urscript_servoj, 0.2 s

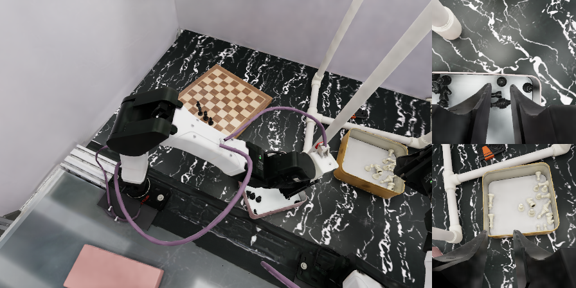R joints -10 42 45 -29 -9 7, 269 -321 236, 90 -1 -43, -8 -98 -16, 30. L joints -71 106 65 1 -17 -13, 192 -132 76, 52 -60 -61, -75 -66 1, 21. Camera -120 -10 712, 45 20 -87, 42 -91 1
servoj([-0.1706, 0.7297, 0.7918, -0.5117, -0.1647, 0.1284]) # right
rq_move(173) # right
servoj([-1.2319, 1.8523, 1.1300, 0.0192, -0.3030, -0.2348]) # left
rq_move(196) # left

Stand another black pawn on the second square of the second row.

rq_move(174) # right
servoj([-1.2313, 1.8842, 1.0990, 0.0792, -0.3017, -0.2345]) # left
rq_move(195) # left
